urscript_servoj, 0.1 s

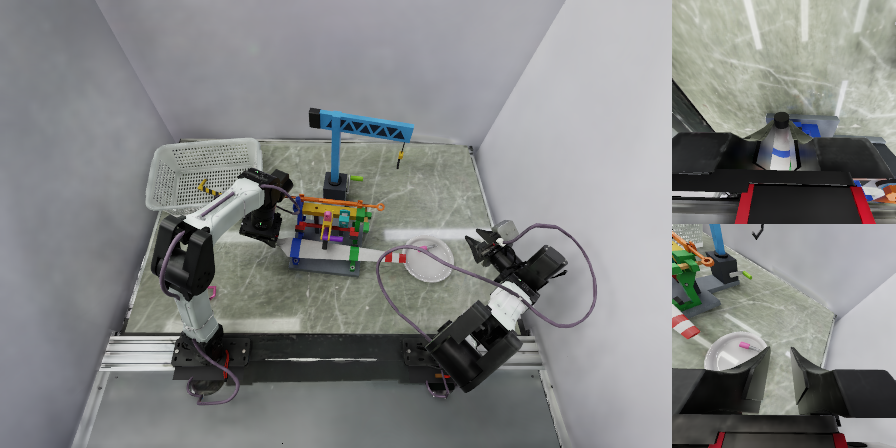R joints -52 62 27 5 -76 -45, 274 -396 174, 89 44 -12, 46 -84 28, 32. L joints -27 107 85 -76 -12 -110, 293 163 96, -2 23 -97, 99 -12 -5, 22. Camera -150 -2 952, 50 -2 -86, 0 -100 2
servoj([-0.9085, 1.0843, 0.4736, 0.0887, -1.3326, -0.7926]) # right
rq_move(160) # right
servoj([-0.4628, 1.8592, 1.4922, -1.3321, -0.2065, -1.9217]) # left
rq_move(191) # left

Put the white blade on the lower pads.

rq_move(162) # right
servoj([-0.4546, 1.8942, 1.4926, -1.3227, -0.1957, -1.9122]) # left
rq_move(255) # left
